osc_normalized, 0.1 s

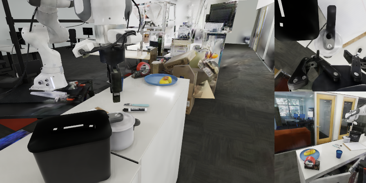R 447 -593 185, 0 0 -100, -20 98 0, 69. Camera 496 -1098 409, 5 92 -38, 100 -5 0

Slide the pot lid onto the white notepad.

[0.005, -0.002, -0.011, -0.002, 0.000, 0.003, -0.61]
